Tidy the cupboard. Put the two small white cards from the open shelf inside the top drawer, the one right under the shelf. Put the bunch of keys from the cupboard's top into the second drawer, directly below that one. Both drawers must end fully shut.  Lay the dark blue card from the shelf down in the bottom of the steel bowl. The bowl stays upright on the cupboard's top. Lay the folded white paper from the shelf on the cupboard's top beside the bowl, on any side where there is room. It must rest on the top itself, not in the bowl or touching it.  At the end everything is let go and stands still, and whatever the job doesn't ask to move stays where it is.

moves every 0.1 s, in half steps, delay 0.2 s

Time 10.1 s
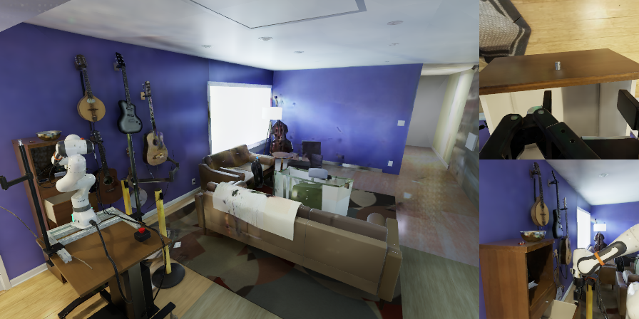C516 R119697728492600496442493419068e201586651

R307470574527502527500
R307456574525502529500
R309448569523502529500
R309450571521500529500
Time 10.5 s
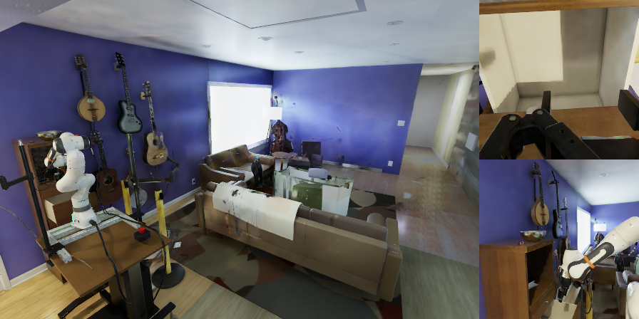C516 R094693739480597513442500419069e189582660

R307456572521500527500
R305474576519500525500
R301490580517498525500
R305516580515498521500
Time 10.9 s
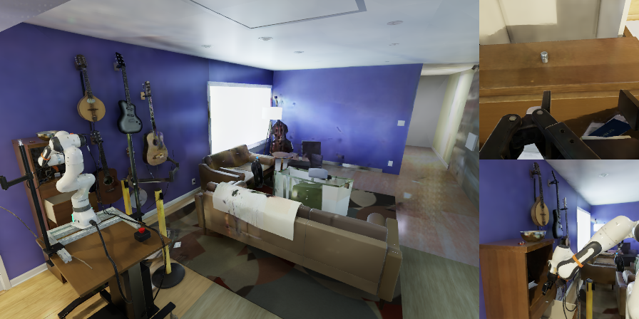C516 R069683748467591525441501419069e177581668

R311534581513498520500
R333546573509498516500
R350552562507496514500
R384544547504496510500
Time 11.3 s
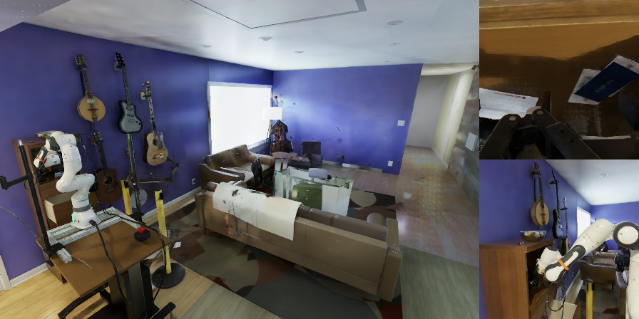C516 R045682759458585531442501419069e161583680

R407534532504496508500
R435520519504496506500
R454510508504498506500
R468506501504498506500
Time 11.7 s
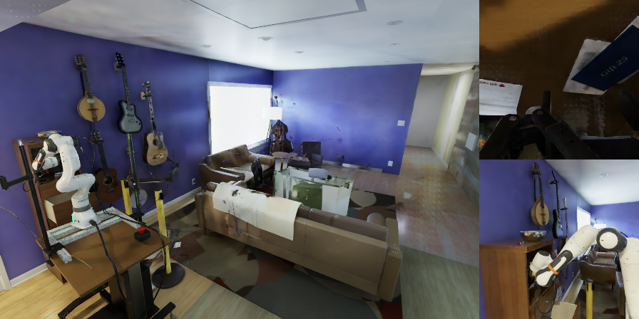C516 R031688766455584532442500418069e148588689

R476504497504498506500
R478506497
R480508497
R484508497
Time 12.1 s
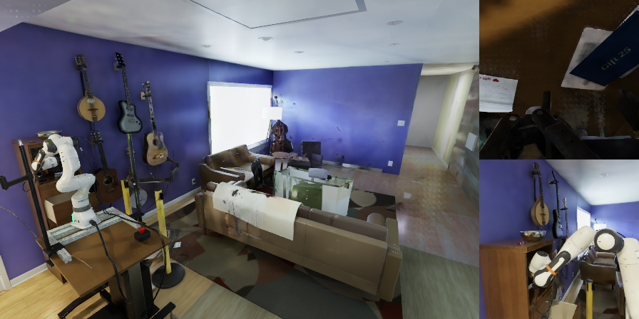C516 R028688767454583532442500418069e146590690

R490508500
R494504504
R498500504
R500496504
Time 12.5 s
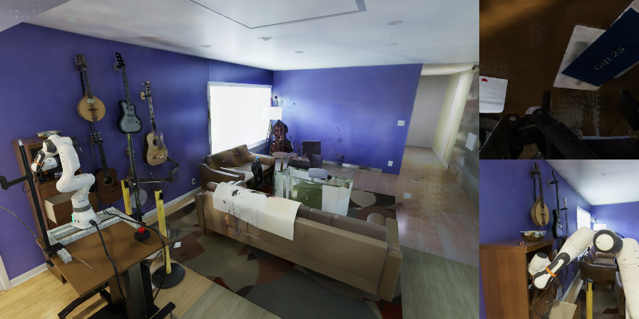C516 R026689766453582533443500418069e145590690

hold
hold
hold
hold
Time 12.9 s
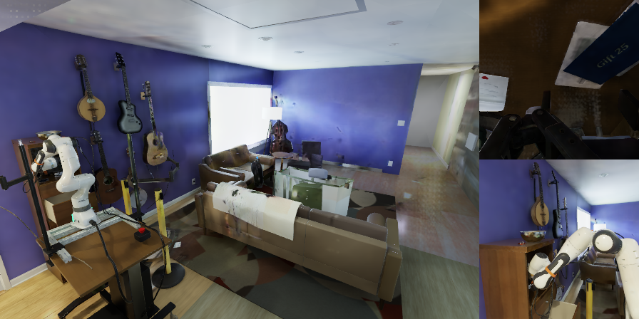C516 R026689767452581533443500418069e144591691

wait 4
R500512500496498494500
R496524502494498492500
R494526502494496490500
R490526504494496492500
R488522504494496492500
R490520506494496492500
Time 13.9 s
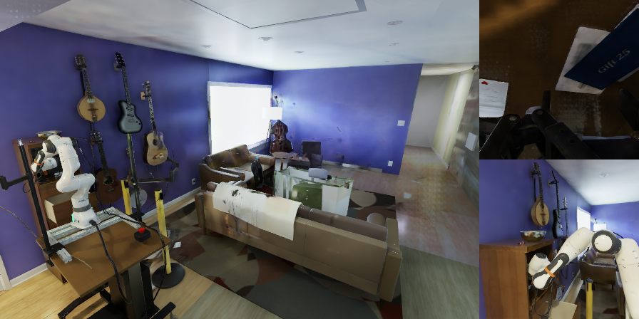C516 R026691767454583532443500418069e144591691

R492516506494498494500
R492516506494498494500
R494512504496498496500
R496510502496498496500
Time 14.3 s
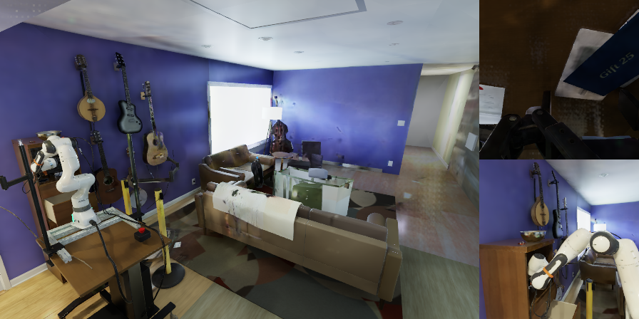C516 R025693767456584531443501418069e142592692

R496506500
R498504500
R498504500
R498504500
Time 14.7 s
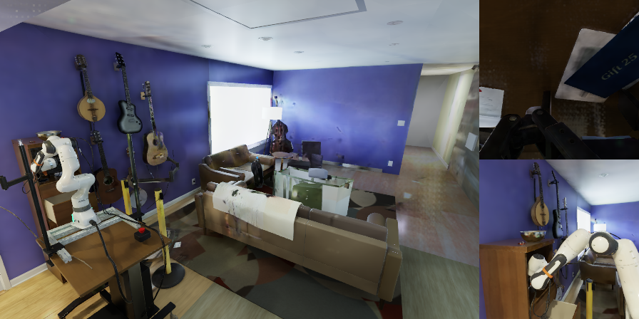C516 R024694767457585531443501418069e141593693

R498504500496496498487
R498504500498498500487
R500502502498498500489
R502506502
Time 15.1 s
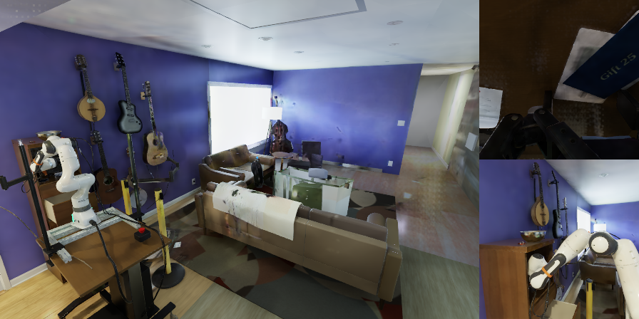C516 R024694767457586529444500417062e141593693

R502506500
R502506500
R502506500
R502506500
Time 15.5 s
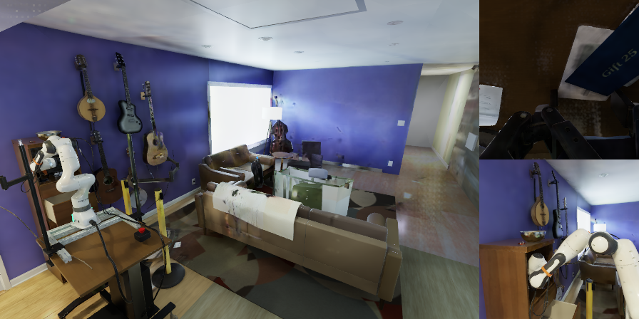C516 R024693768457586529444500417056e141593694

R502506500
R502506500
R502502500
R502498500
R506498500500494500500
R508498502500488500500
R510498502500484500500
R514498501500482500500
R514498501502482500500
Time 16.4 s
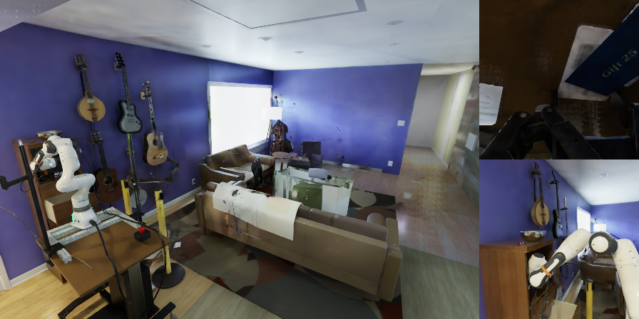C516 R024693768456586527447499415056e142593694

R516498501502482500500
R518498499502482500500
R518498497502480500500
R520498497502480498500
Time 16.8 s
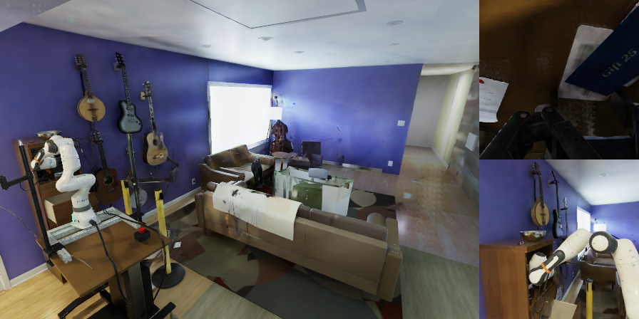C516 R025693769454586522455499411056e144593696

R522498497502480498500
R522498497502480498500
R522498499502480500500
R522498499502480500500
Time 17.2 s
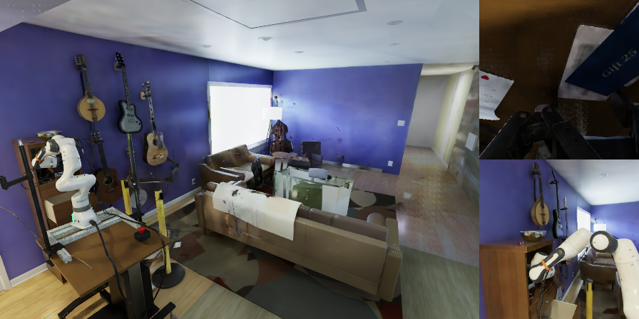C516 R026693769451586517465499406056e145593698

R522498499502482500500
R522498499502482498500
R522498499502482498500
R522498499502480498500
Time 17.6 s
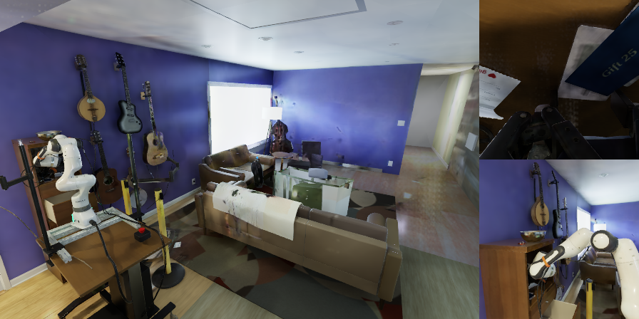C516 R028693769449585512475499403056e147593700

R522498499502480498500
R520498501502482498500
R518498501502484498500
R514498501502488498500
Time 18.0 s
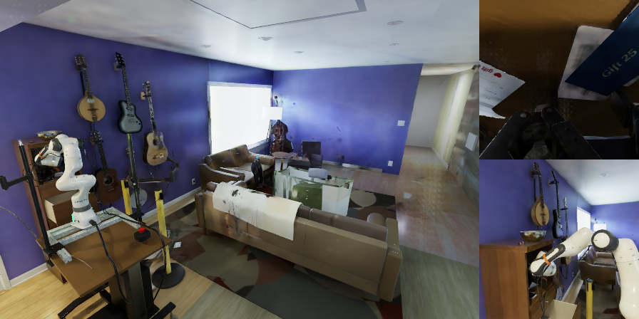C516 R030693769449585507484499401056e149593701

R510498502502494500500
R508498502
R506498500
R506498500
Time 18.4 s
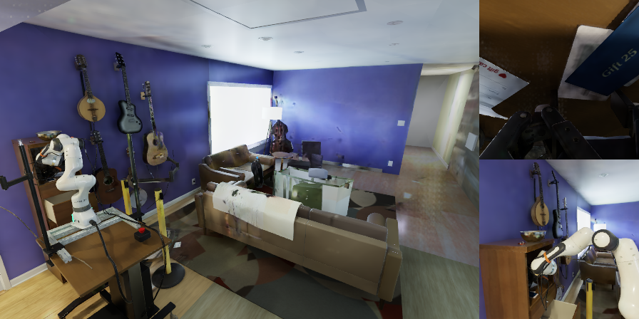C516 R031693769448586504490499401056e150593702

R506498500
R506498500
R506498500
R506498500
R506498500
R506498500
R506498500
R506498500
R504498500502500498513
R504498500502500498513
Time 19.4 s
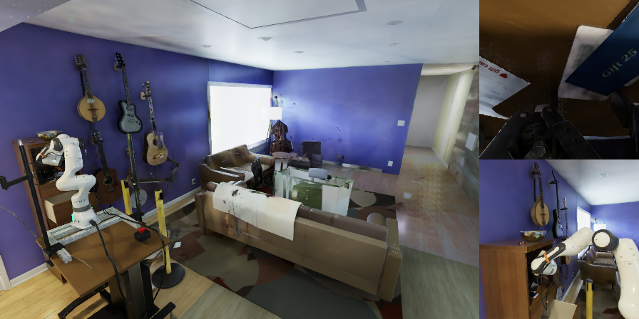C516 R031693769448586504491499400056e150593702

R502496500502500500511
R500494502
R498492504
R496494504
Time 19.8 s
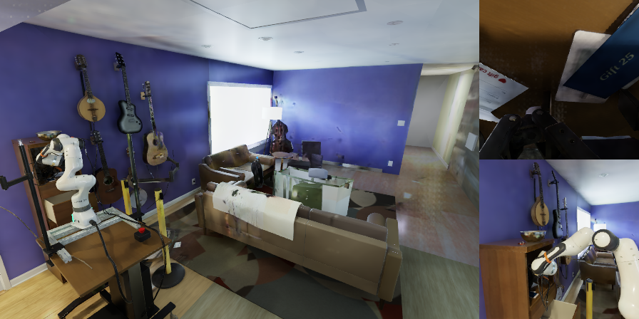C516 R032694769449586504491499400069e151592702

R496496502
hold
hold
hold
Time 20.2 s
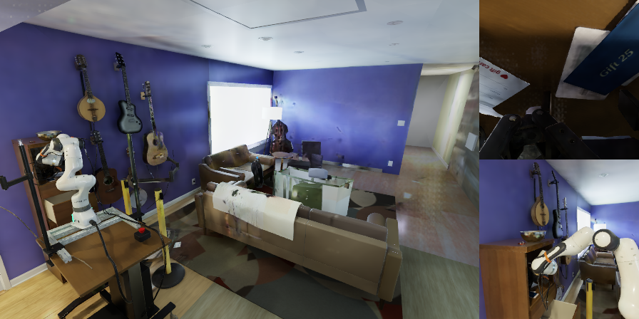C516 R032693769449586505491500400069e151592701

hold
R502488498500504506500
R506474496501508514500
R516464487501524514500
R525460481498540512500
R533456473498558508500
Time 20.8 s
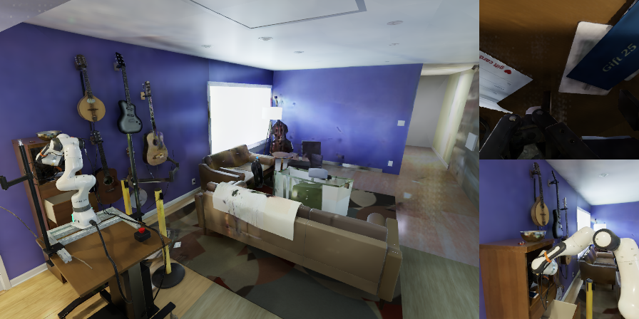C516 R032691770446584507488500401069e151591700

R535456465496566506500
R529466467496554504500
R529474471496554504500
R527482483496550504500
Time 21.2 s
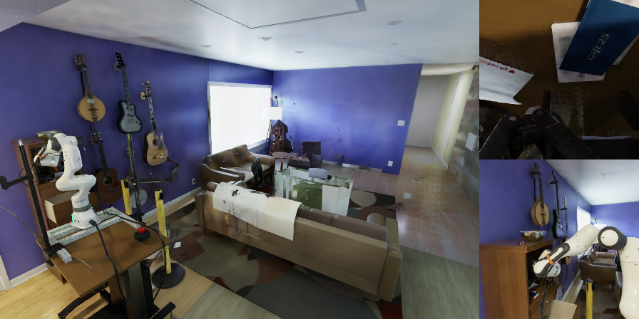C516 R035685768446581521463500407069e153588692

R526490491496546504500
R518508495496542502500
R512524500498540500500
R504532504498530500500
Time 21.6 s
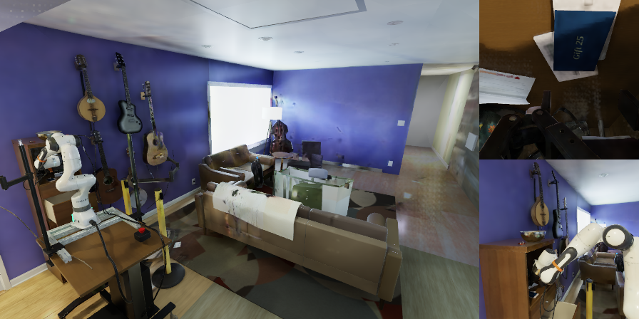C516 R038682765451581533444500417069e155586686

R500538508498522498500
R494532508498512498500
R492524508498508498500
R490516508498506500500
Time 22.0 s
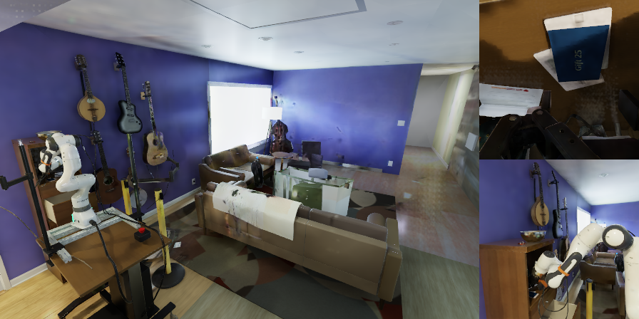C516 R040685765456580540433501425069e155586686

R488510508
R488508508
R488508508
R488506508
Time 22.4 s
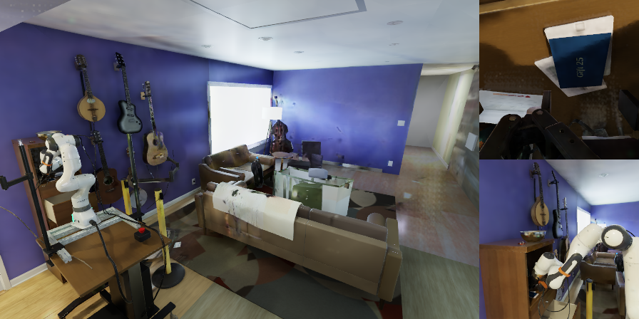C516 R040687765457581540432501426069e154586687

R488506508
R492504506
R496502504
hold
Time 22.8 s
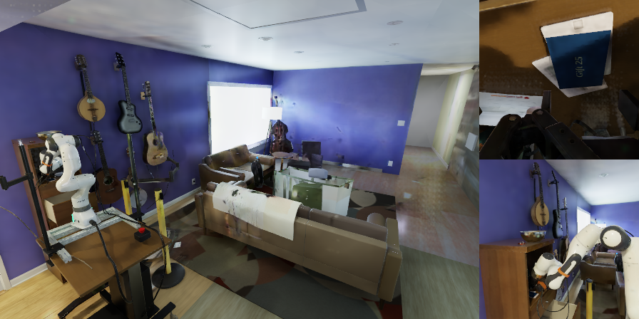C516 R039688766457581541431500427069e153586688

hold
R504498498
R504498498
R504498498
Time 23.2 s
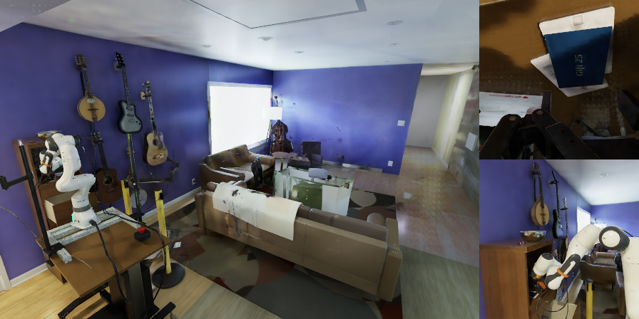C516 R038688766457581540431500427069e153587688

R504498498
R504498498
R504498498
R504498498
R504498498
R504498498
R502508502498502496500
R502518504494504494500
R498520504494504494500
R494522504494502496500
R488522502492502496500
